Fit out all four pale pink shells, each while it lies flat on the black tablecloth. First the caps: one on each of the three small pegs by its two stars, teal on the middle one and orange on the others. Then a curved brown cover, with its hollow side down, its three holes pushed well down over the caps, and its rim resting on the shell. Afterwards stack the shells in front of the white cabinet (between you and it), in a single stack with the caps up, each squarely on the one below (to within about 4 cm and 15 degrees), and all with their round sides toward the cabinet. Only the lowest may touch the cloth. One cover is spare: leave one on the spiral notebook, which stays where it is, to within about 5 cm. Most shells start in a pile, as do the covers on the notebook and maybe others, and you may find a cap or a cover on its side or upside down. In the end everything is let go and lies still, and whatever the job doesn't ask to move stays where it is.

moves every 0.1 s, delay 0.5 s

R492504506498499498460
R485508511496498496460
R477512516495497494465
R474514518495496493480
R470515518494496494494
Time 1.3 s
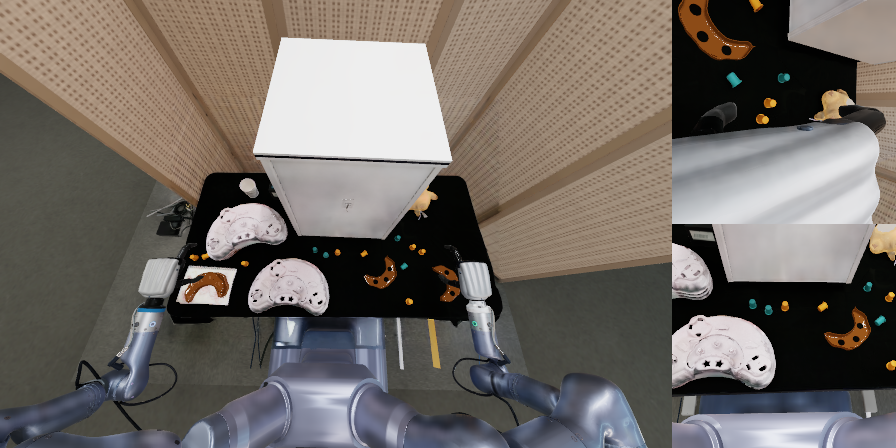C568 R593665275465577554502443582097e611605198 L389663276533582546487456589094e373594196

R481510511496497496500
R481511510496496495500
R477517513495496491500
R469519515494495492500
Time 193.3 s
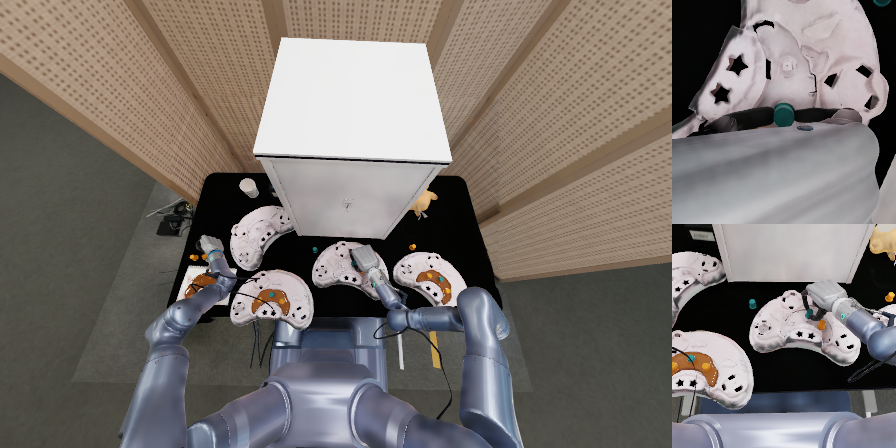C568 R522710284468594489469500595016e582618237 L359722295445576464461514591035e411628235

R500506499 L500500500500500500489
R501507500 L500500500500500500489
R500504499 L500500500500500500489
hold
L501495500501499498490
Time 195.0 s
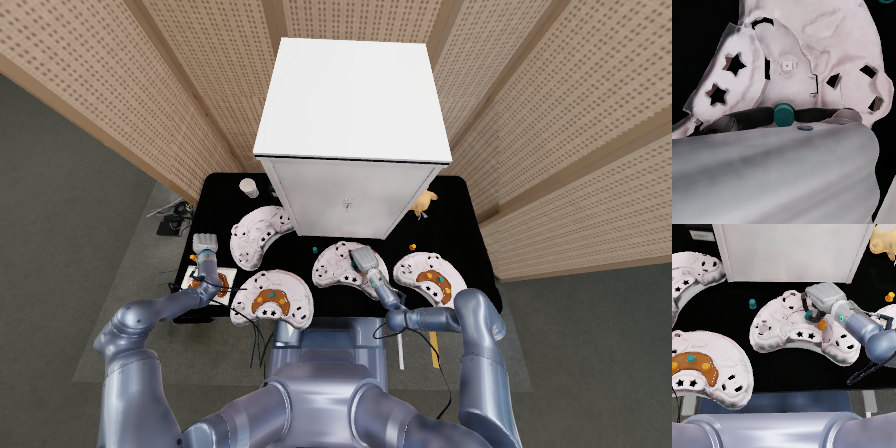C568 R522712284468594489469500595016e581619236 L367715298476596483458505590016e397614234

L518490509512499486490
L519492509511499486490
L520493509511499486490
L523494508511499485490
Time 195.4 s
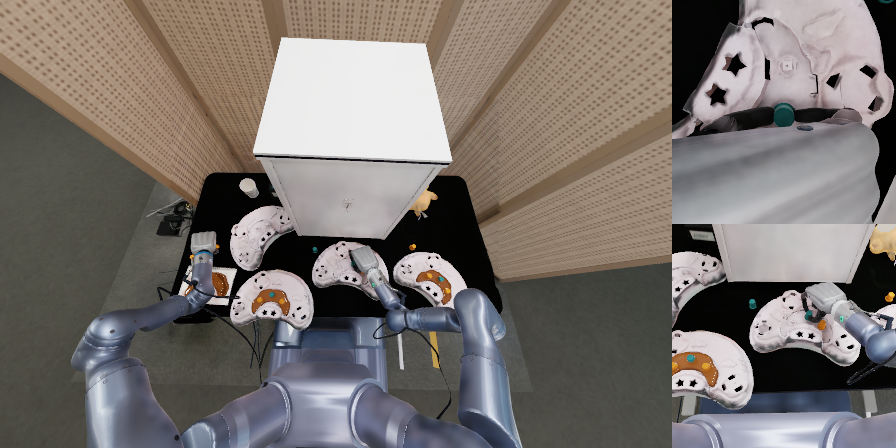C568 R522712284468594489469500595016e581619236 L374711302498600499456500590016e391612229

L523495509511499486490
L524496510511499486490
L527497509511500485490
L526499508510499487490
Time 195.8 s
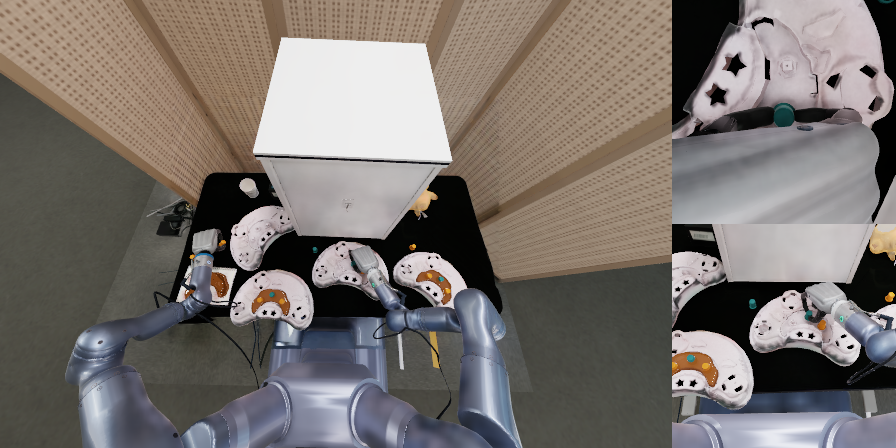C568 R522712284468594489469500595016e581619236 L384708306520597516453495588016e388614224

L522502506508499489490
L519502505506499490490
L508501503503500496490
L506501503503500497490
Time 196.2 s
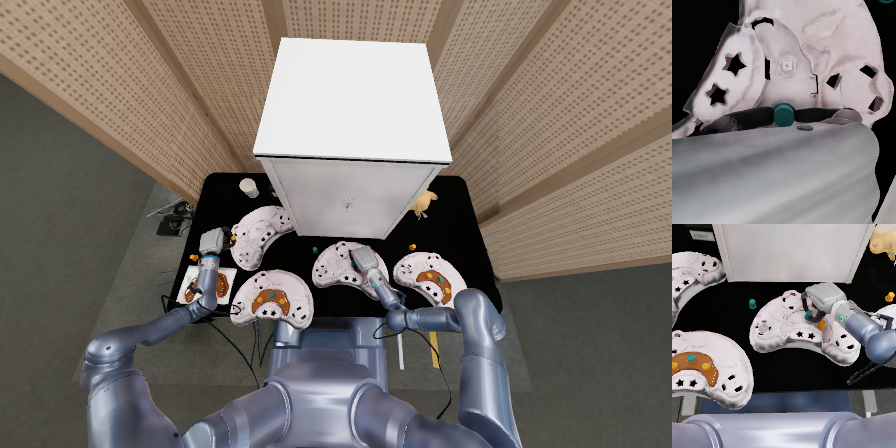C568 R522712284468594489469500595016e581619236 L395706310542585532451492587016e389620221

L507502503503499496490
L510504502502499496490
L507502503502499497490
L506500503502500497490
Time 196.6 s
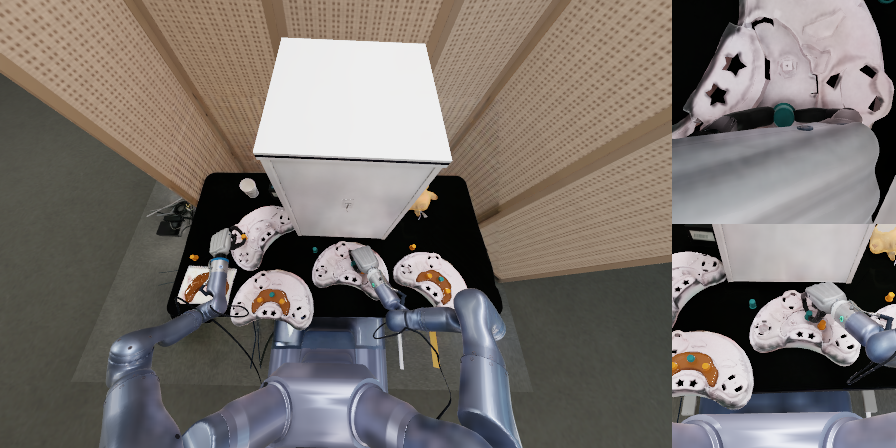C568 R522712284468594489469500595016e581619236 L404706312554574540449492585016e393627219

L506500503502500497490
L504501502
L502503501501500499490
L500503502
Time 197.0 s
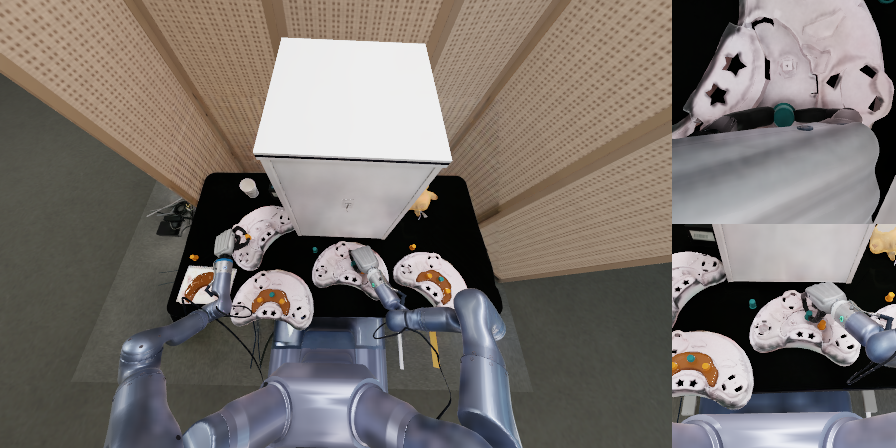C568 R522712284468594489469500595016e581619236 L408708313558570542447492585016e395630219

L500502501
hold
hold
hold
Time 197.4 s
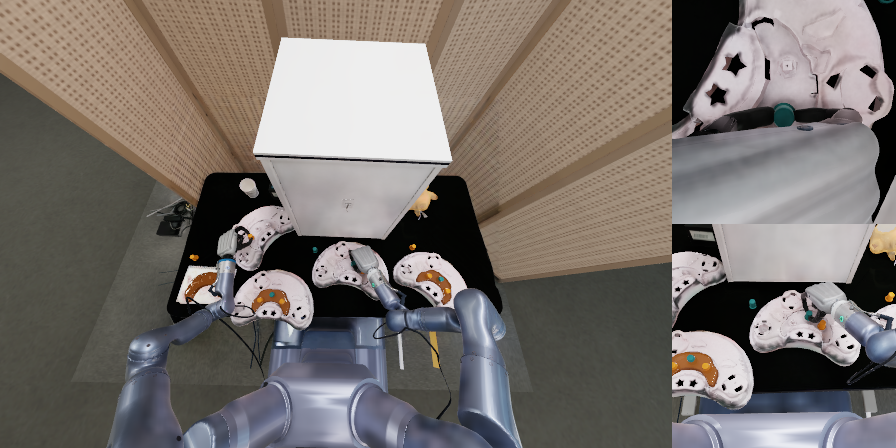C568 R522712284468594489469500595016e581619236 L410709313560567544447493585016e397632219

R500503501 L499502500
R500505502 L499504500
R500503502 L500505500
R500499502 L500506500
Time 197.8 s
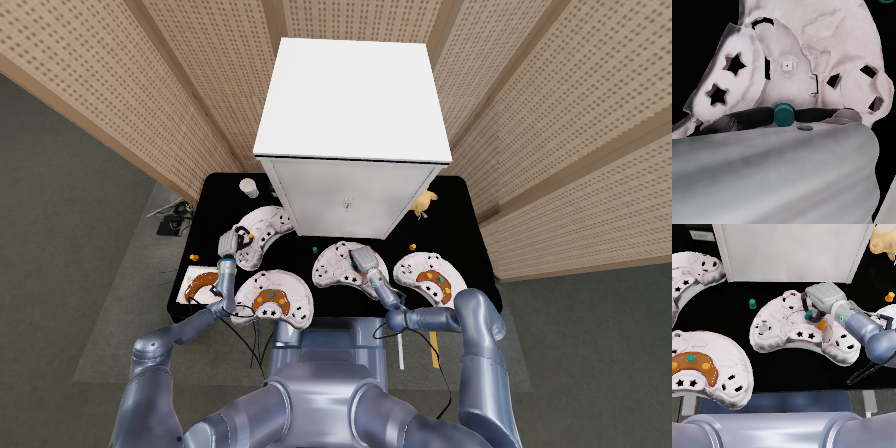C568 R522712284468594489469500595016e581620236 L410709314560566544447492585016e398633219

R500498502 L500504500
R500498502
R500498502
R500499502
R500499502
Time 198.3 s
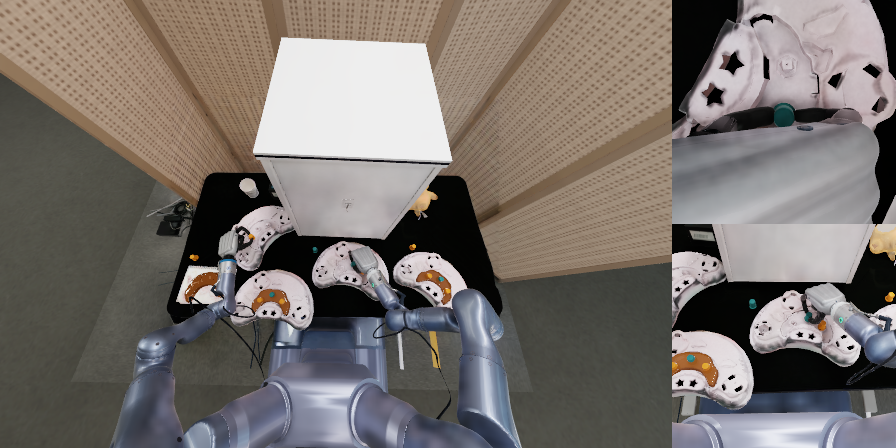C568 R522714284468594489468501595016e581620236 L410711314560566544447492584016e399634219

R500499502
R500499502
hold
R500499501500500500528 L500502501
R500499501500500500528 L499505501
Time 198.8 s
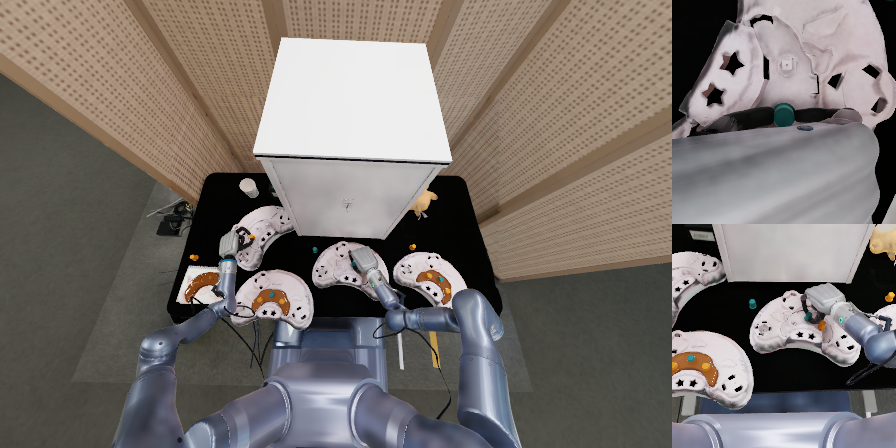C568 R522713284468594489468500595016e581620236 L410711314560566544447492585016e400635219

R500490501500500500516 L500504501
R500481500
R503482502500502501500
R507488501500504501500
R520489503499508500500
R531488505498512500500
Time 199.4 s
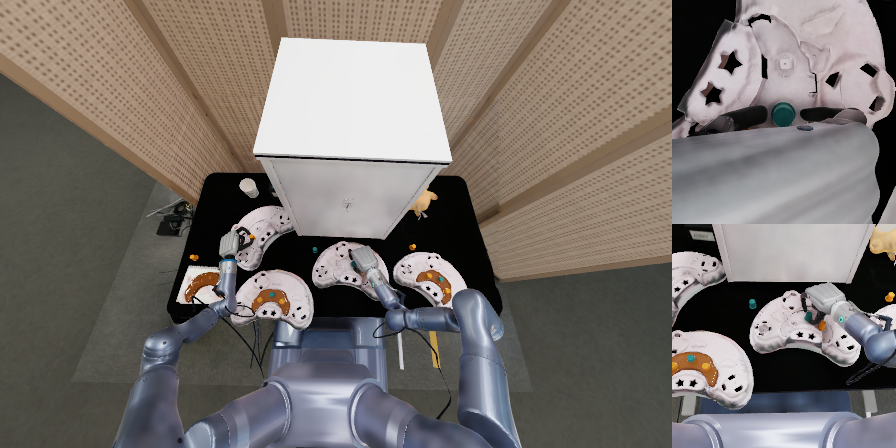C568 R522713284468594489469500595032e581620236 L410713314560566544447492584016e401636219

R530490507499512500500
R529494507499511500500
R532496507498512500500
R537496509498513500500
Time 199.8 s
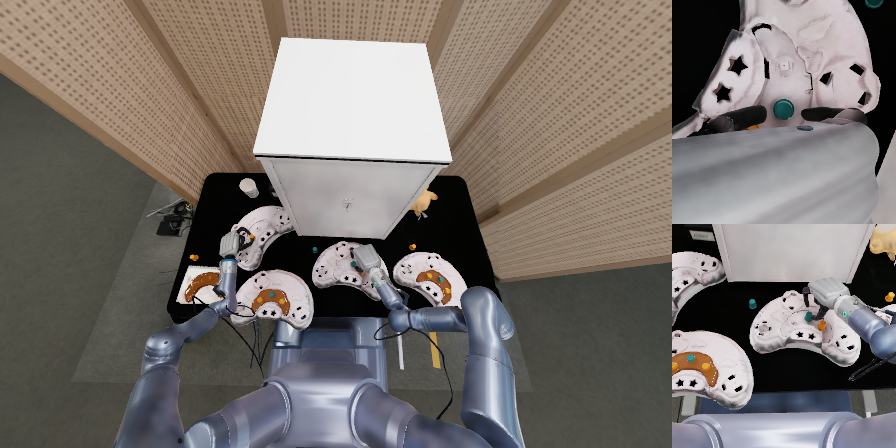C568 R524706284466594490472500596033e584615237 L410713314560567544447492584016e402636220

R523497506499508501500
R523500506499508500500
R530502508498510500500
R537501511498512500500
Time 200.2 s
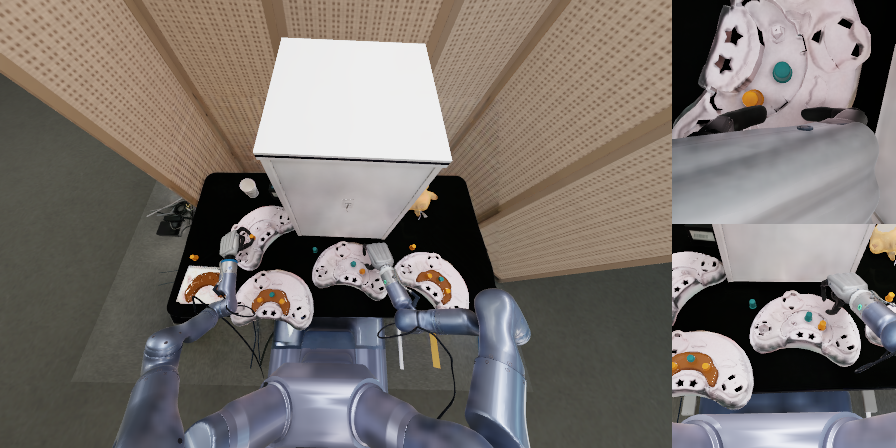C568 R536703287465593494488502599033e588612235 L410713314560567544447492585016e402636220

R525500507499508500500
R524502507499508500500
R530505509498511500500
R537505511498513500500
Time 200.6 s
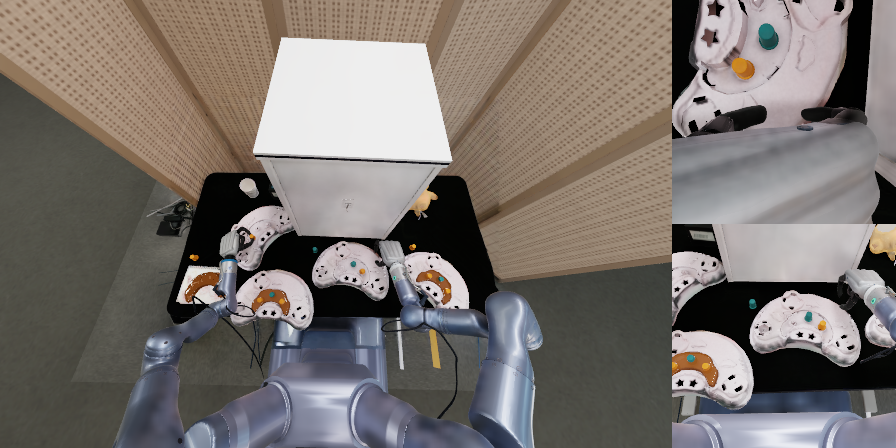C568 R547702290463593497502504600033e591609234 L410713314560567544447492585016e402636220

R523503507498508500500
R523505507498508500500
R528507509498511500500
R533507511498513500500
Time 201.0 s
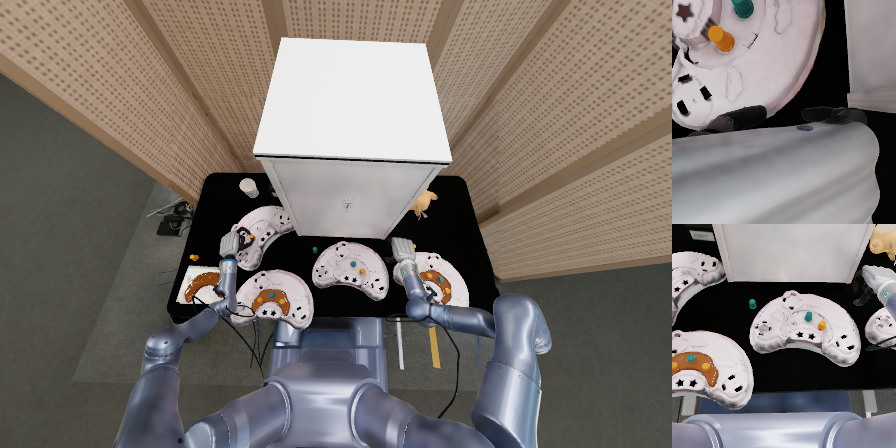C568 R558703294463593500516506599033e593607233 L410713314560566544447492585016e402636220

R518505506499507501500
R517507507499508501500
R523511508498511500500
R525509509498511500500
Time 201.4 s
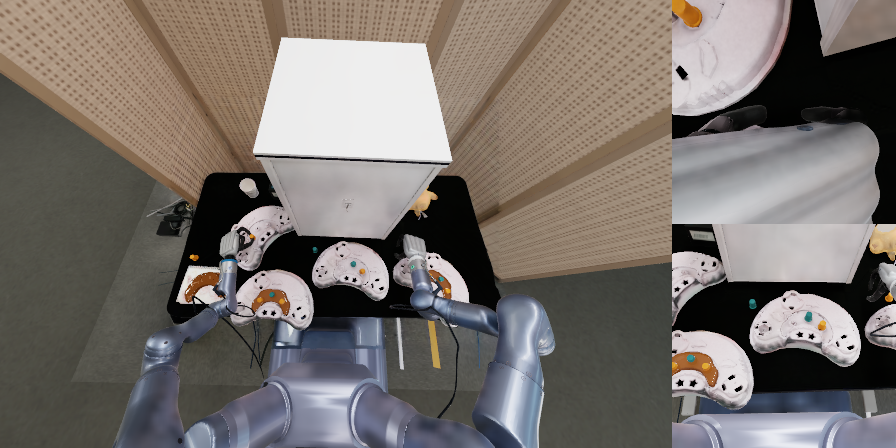C568 R570705297463593503530509595033e593607232 L410713314560566544447492585016e402636220

R512506505499506501500
R509507504499507501500
R509509504498508501500
R509508504499507500500
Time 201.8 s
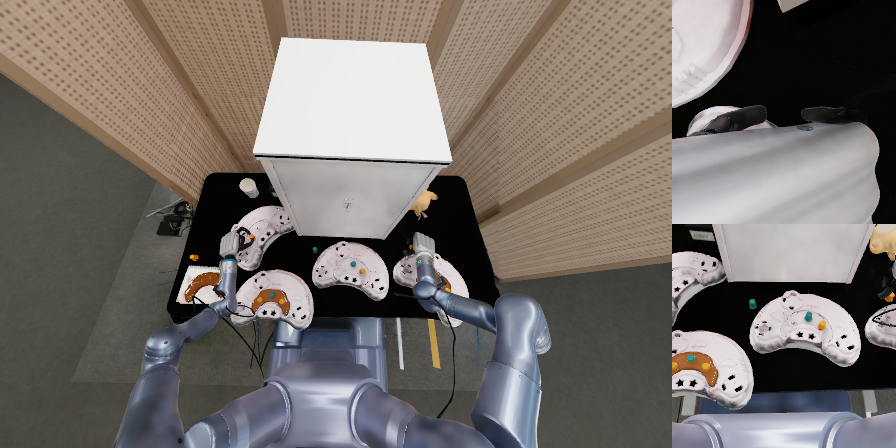C568 R581707301464593507544510589033e592608233 L410713314560566544447492585016e402636220

R507506503499506500500
R505506502499505500500
R505504503499504501500
R502503501
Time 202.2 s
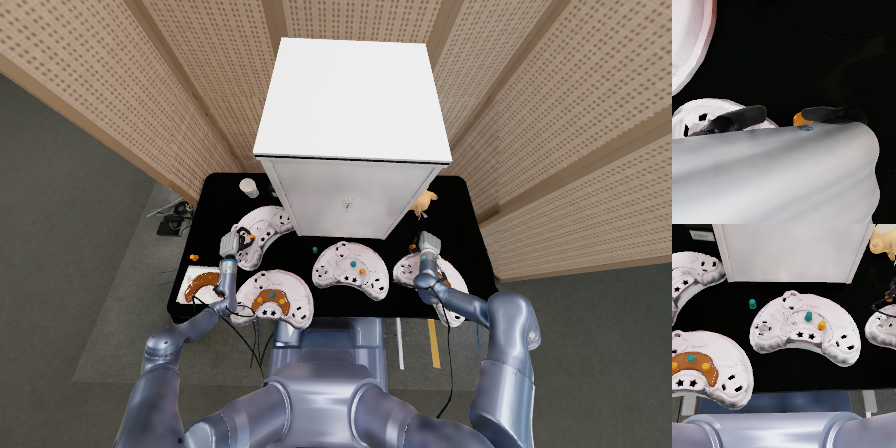C568 R588710303465593510555512583033e590610234 L410713314560566544447492585016e402636220

R501504501500502500500
R500507500500503500500
R500508500499503501500
R500504500
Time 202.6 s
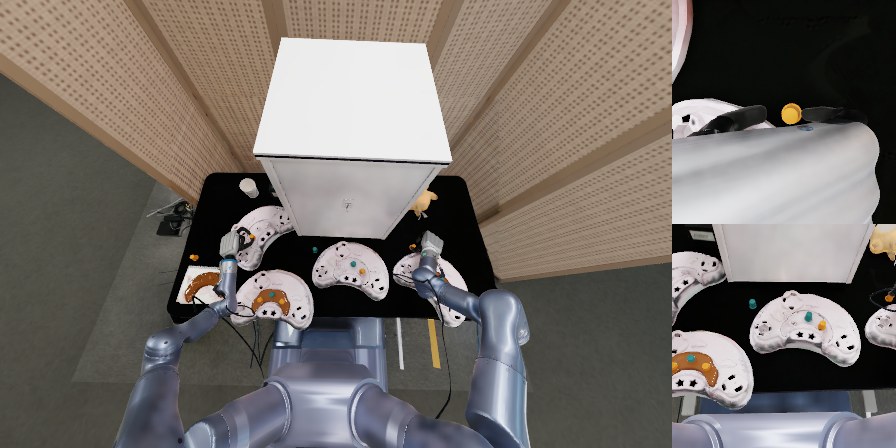C568 R592713305466593512562513578033e588612235 L410713314560566544447492585016e402636220

R499501501
R498501500
R498501500
R498501500
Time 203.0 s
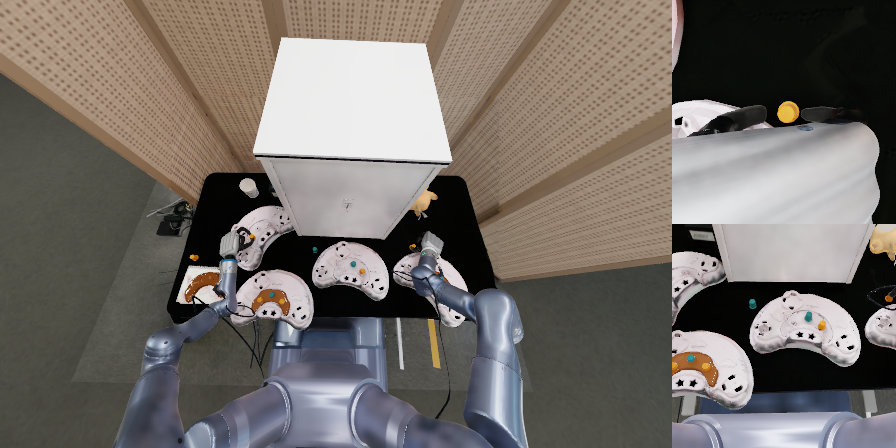C568 R593715305466593513565514575033e586614236 L410713314560566544447492585016e402636220

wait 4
R499504499 L500499500501499500528
R499507499 L500499500501499500528
R499509499 L499491499500500500516
R502510499 L498481499500500500505
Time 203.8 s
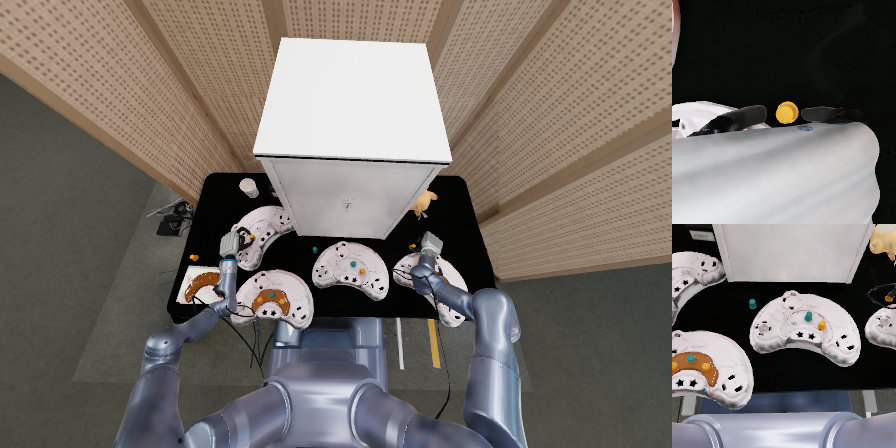C568 R593715305465593512565514575033e585615236 L410713314560566544447492585016e402636220

R502510498 L494483501
R501510498 L492491500
R501506499 L482492495498499504500
R501503499 L470489493496499507500
R502501499 L461490492495498507500
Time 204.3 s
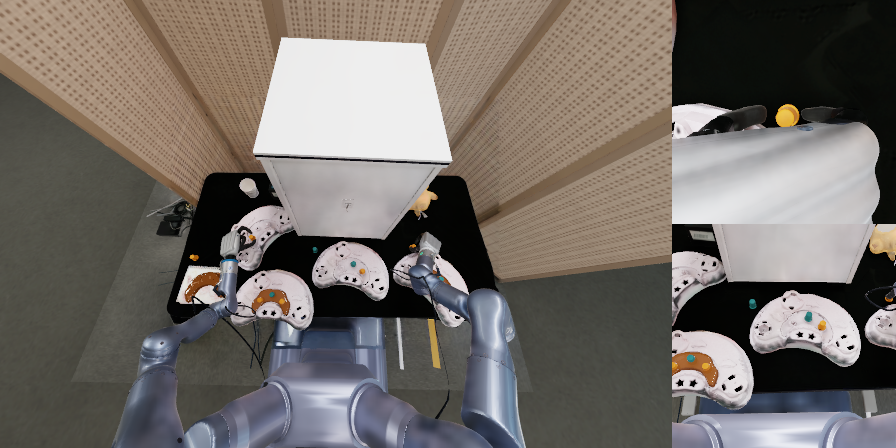C568 R592718305465593512565514575033e584617236 L411711314561566544448492585032e400635219

R501501499 L463495490494499507500
R501500499 L466498489494499506500
R502500499 L466499488495498506500
R502500499 L465501487494498506500
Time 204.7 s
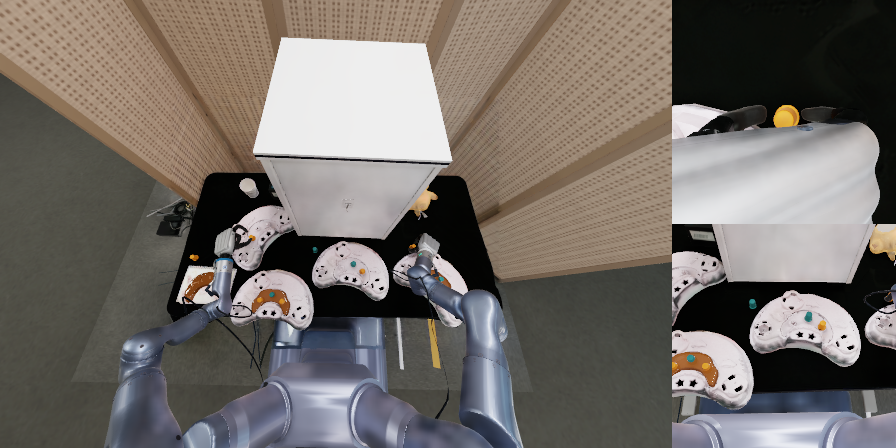C568 R592721305465593512565515575033e583619235 L407706313558569543448491585032e394629219

L466502488494498506500
L466502488494498507500
L466504487493498507500
L466504488494498506500
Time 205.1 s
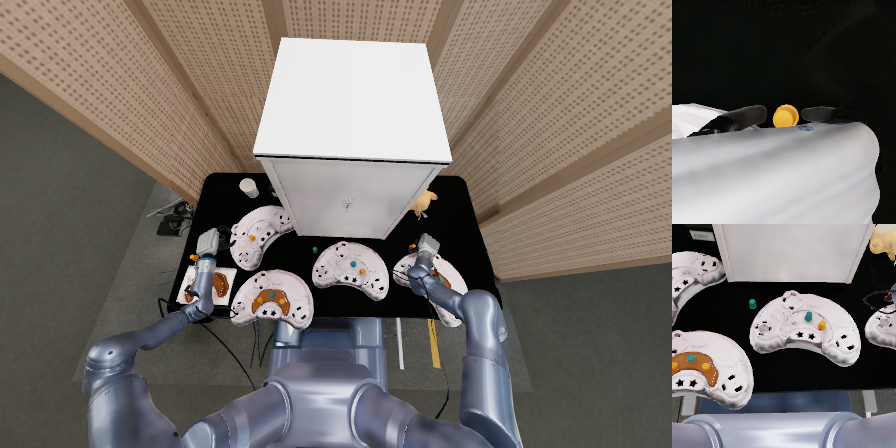C568 R592721305465593512565515575033e583619235 L392703310551577538447493585032e387621218

L466505487494497506500
L465506486493497507500
L467506487493497507500
L467507487493497507500
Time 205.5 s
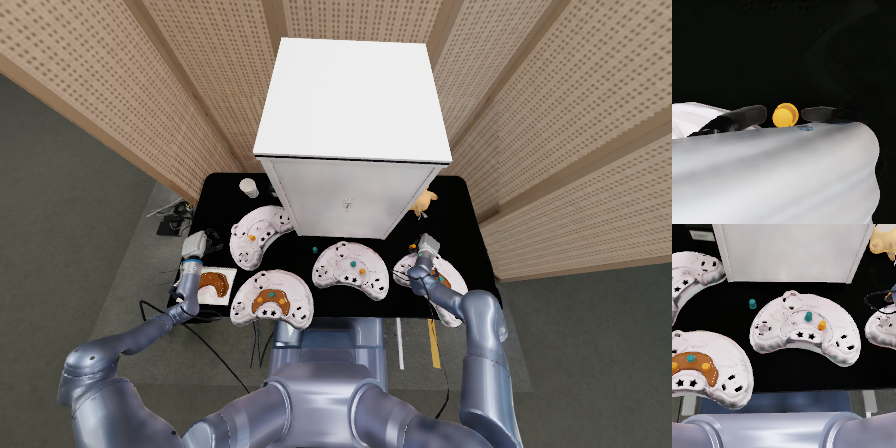C568 R592721305465593512565515575033e583619235 L379704305542585532446495584032e384616217

L469509488493497507500
L472508489494498507500
L484506493496499504500
L489508494496499503500
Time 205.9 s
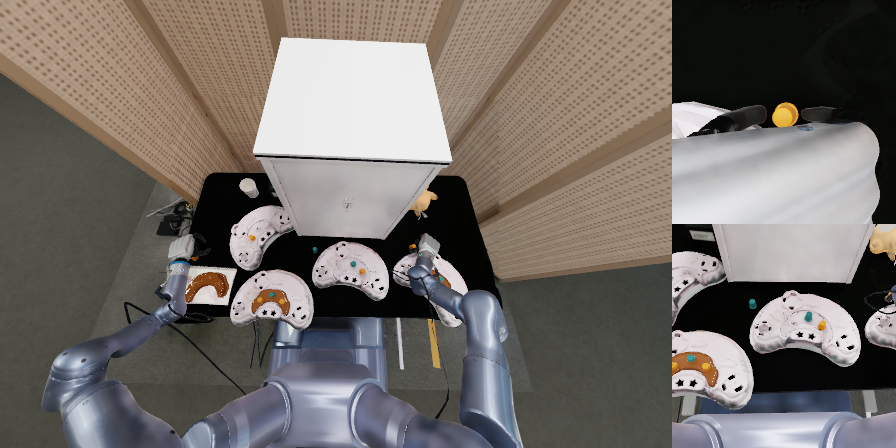C568 R592721305465593512565515575033e583619235 L365706300533591526443497582032e383613216

L488509494496498504500
L489509494496498504500
L492507496497499503500
L494505497498499502500
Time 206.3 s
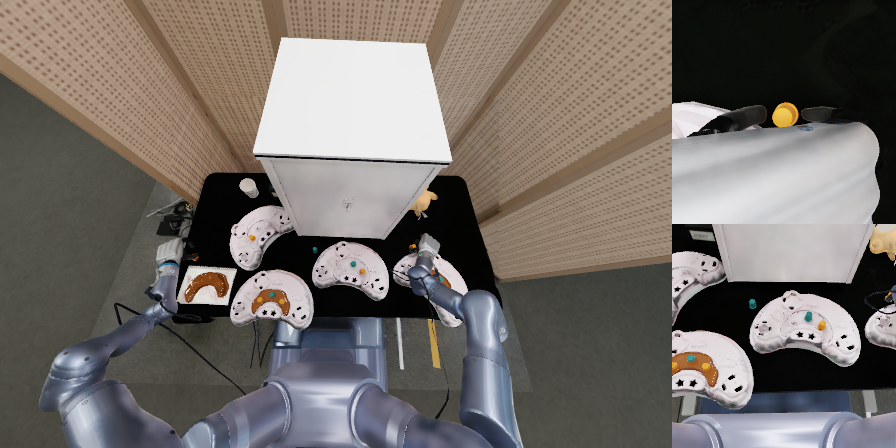C568 R592721305465593512565515575033e583619235 L353708296523596518441499580032e383613217

L494505497498499502500
L495505497
L497503498
L499505498499500501500
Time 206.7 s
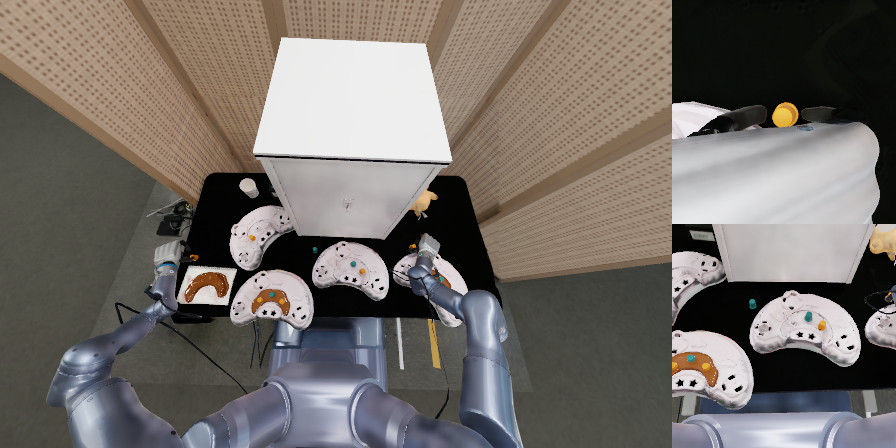C568 R592721305465593512565515575033e583619235 L348711294518598514439500579032e384614218

L499508497
L500508498499499501500
L500504499
hold
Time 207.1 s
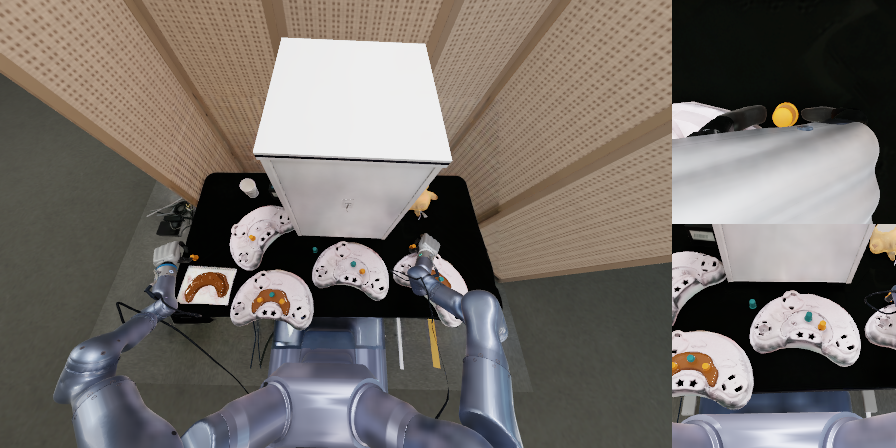C568 R592721305465593512565515575033e583619235 L346713293515598512438500579032e385616218

hold
hold
R500500500500501499463 L500504500
R500500500500501499463 L500507500
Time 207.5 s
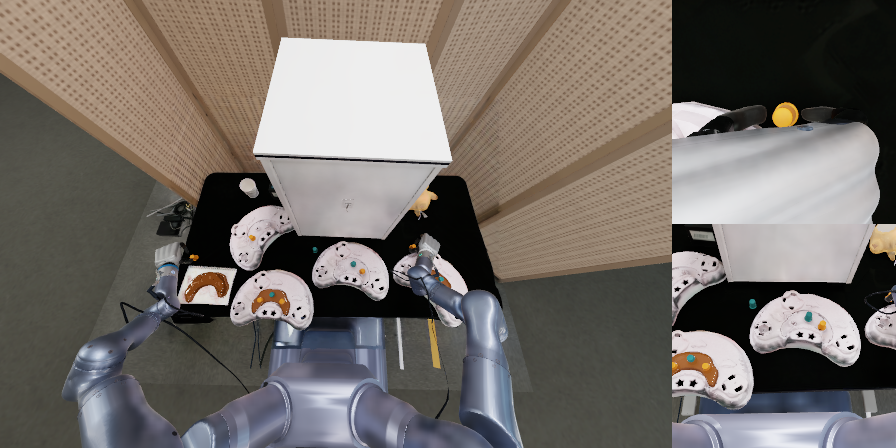C568 R592721305465593512565515575033e583619235 L345715292514598511438500578032e386618218

R498501500500500500488 L501510500
R498500500500500500488 L501511499
R499500500500500500488 L502511499
L502511499
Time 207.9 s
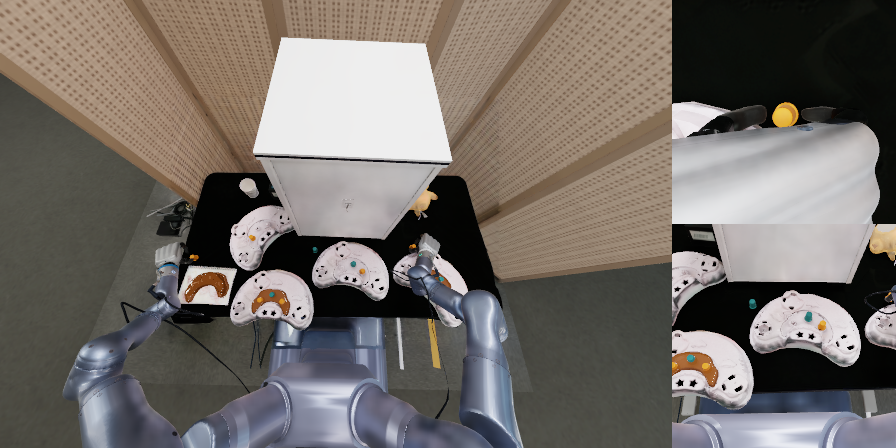C568 R593721305465593512565514574025e583619235 L345715293514598511437500578032e386618218

R498489501500499500490 L501506499
R496477501500497500490 L501502499
R491474501501492499490
R484479499501488499490
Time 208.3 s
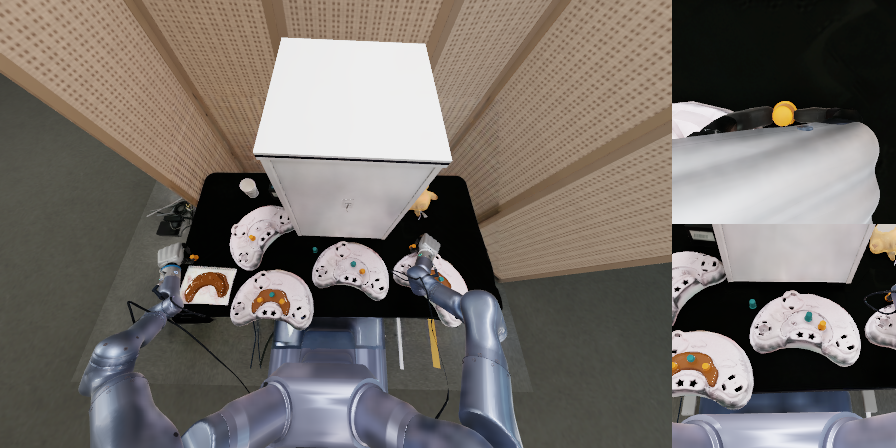C568 R593721305466593513566514574017e583619235 L345718293513598511437500578032e389622218

R475486493501485500490
R473489490501485499490
R480493491500489499490
R480494491500489499490
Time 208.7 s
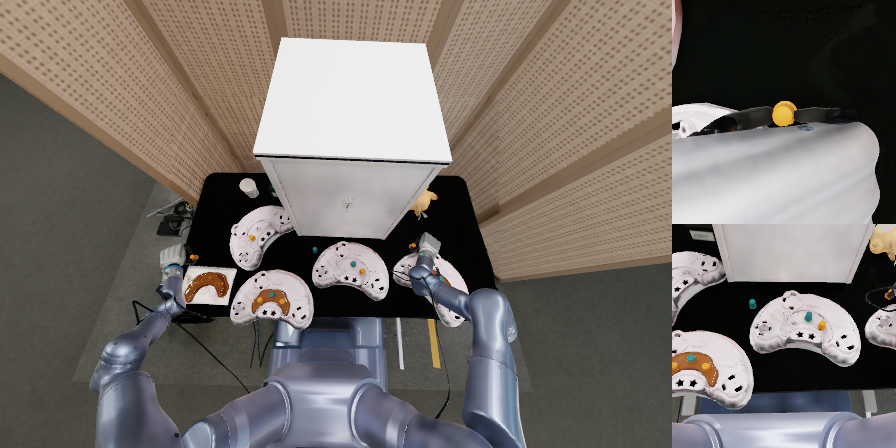C568 R590716305465593511562514577017e585615236 L345721293514598511437500578033e390625218

R476492488501487499490
R474494488500488500490
R476494488500489500490
R473493487501488499490
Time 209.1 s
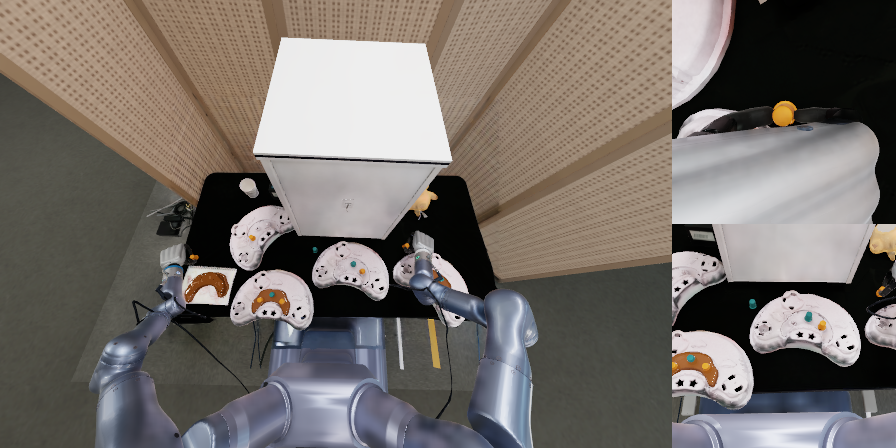C568 R580710302464593505546513588017e589609235 L345721293514598511437500578033e390625218

R471494487500488499490
R471494487500488500490
R470493488501487500490
R469495487500487499490
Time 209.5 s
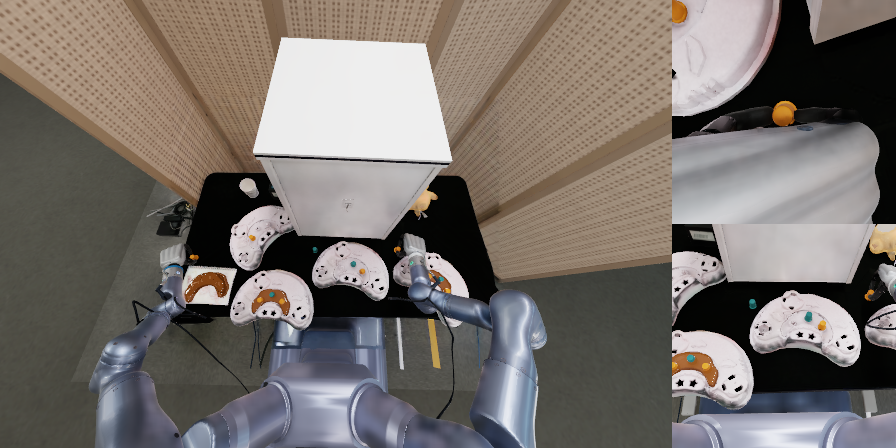C568 R569708298464593499530513595017e591607235 L345720293514598511438500578033e390625218

R468495487500488499490
R467495487500488500490
R466496486500487501490
R480498492500492500490
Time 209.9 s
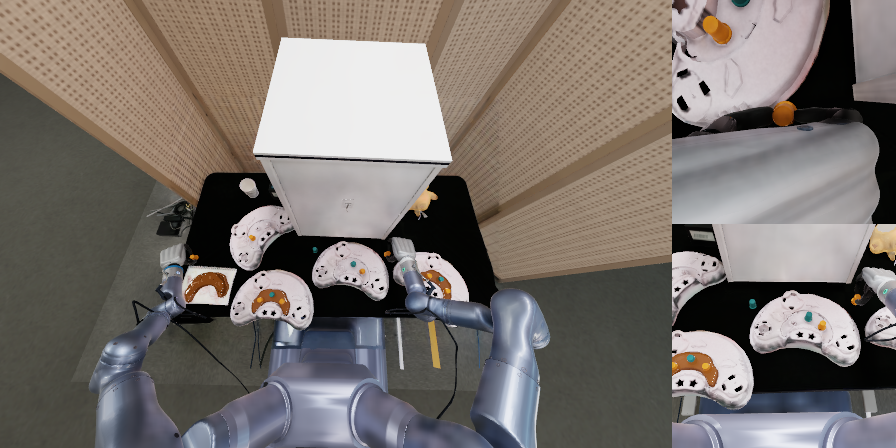C568 R556705292465593492513513598017e590605235 L345720293514598511438500578033e390625218

R479499492500492500490
R472499490500489500490
R464499487499487500490
R479500492499493500490
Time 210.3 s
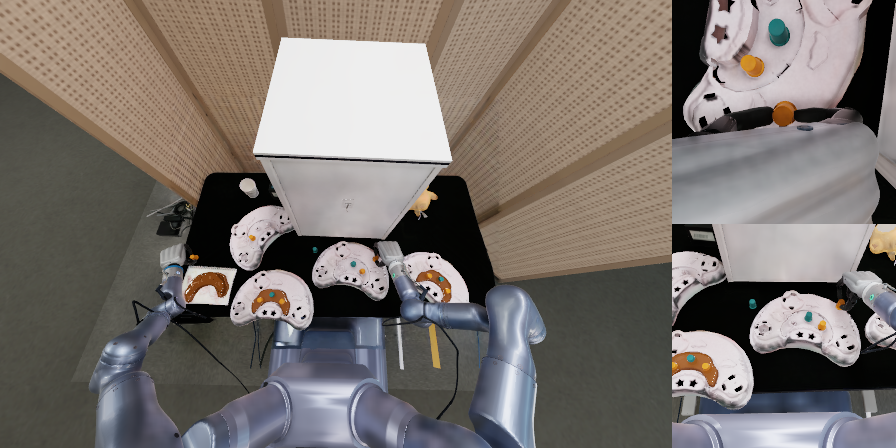C568 R543703287467593486495513599017e588605237 L345720293514598511438500578033e390625218

R479501494500492500490
R472502494500489500490
R467503493499488501490
R480502496500493500490
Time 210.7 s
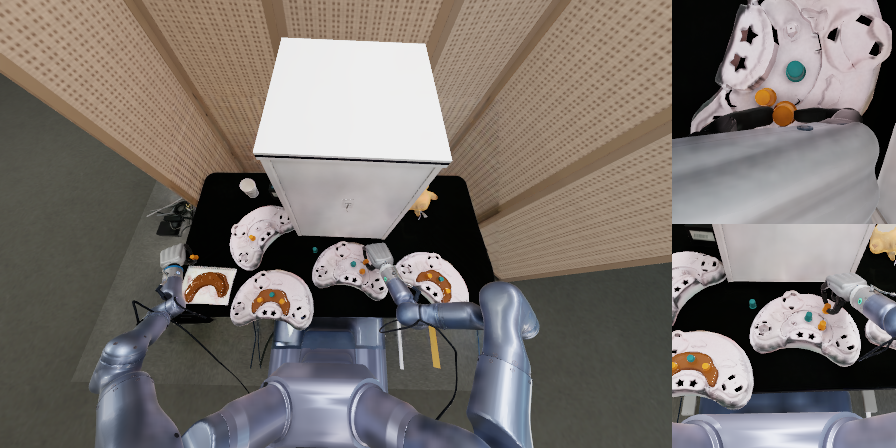C568 R532703284470594482481513597017e586605239 L345720293514598511438500578033e390625218

R485504499500494500490
R485506501500493500490
R485506500500494500490
R488505500500495500490
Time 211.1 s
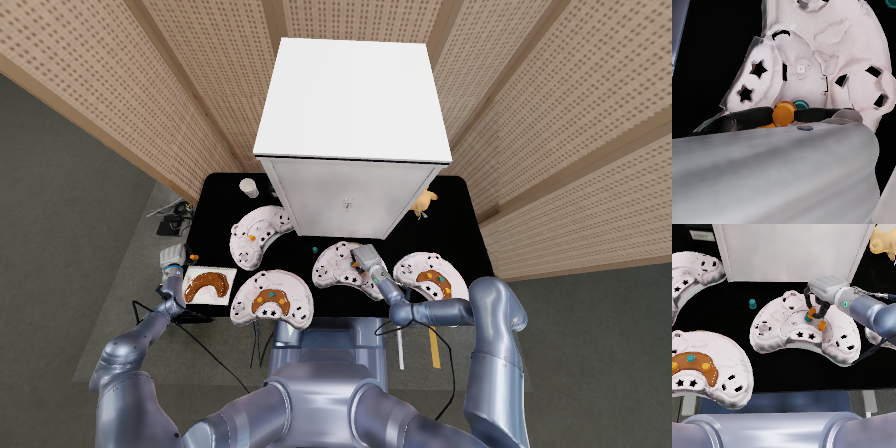C568 R522703281472593477468513594017e581605242 L345720293514598511438500578033e390625218

R490504500500496500490
R492503500500497500490
R494502499
R496504501
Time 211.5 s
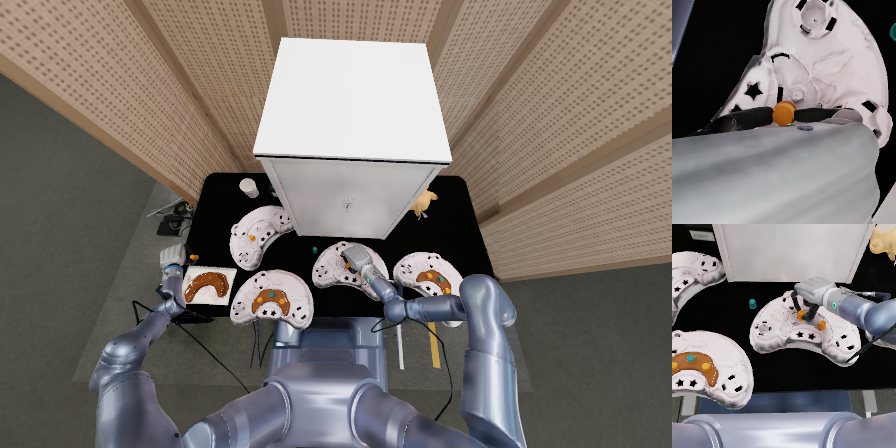C568 R515705280474593475459513590017e578606244 L345720293514598511438500578033e390625218

R497506502500499500490
R497506501
R498505500500498500490
R499503499
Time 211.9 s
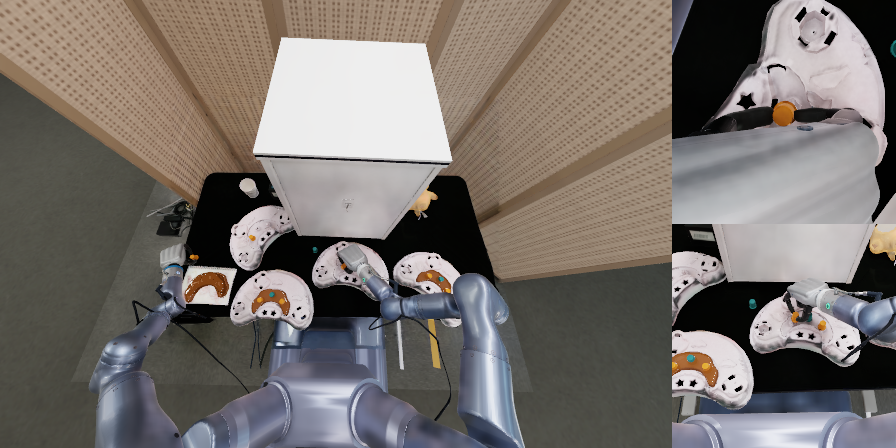C568 R511707280476593473455514588017e576608244 L345720293514598511438500578033e390625218

hold
hold
hold
hold
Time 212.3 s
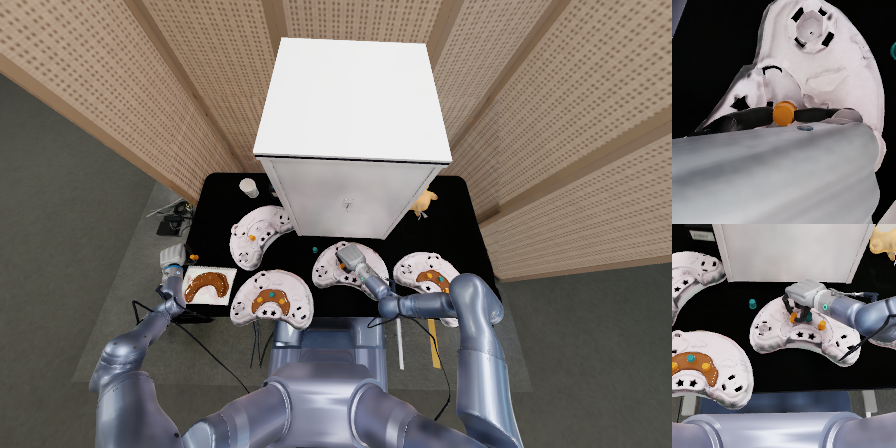C568 R510709281476593473453514587017e575609244 L345720293514598511438500578033e390625218

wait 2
R501502500 L500500500500500500464
R502505499 L500500500500500500464
R502506499 L500500500500500500489
R500506499 L500500500500500500489
R500504500 L500500500500500500489
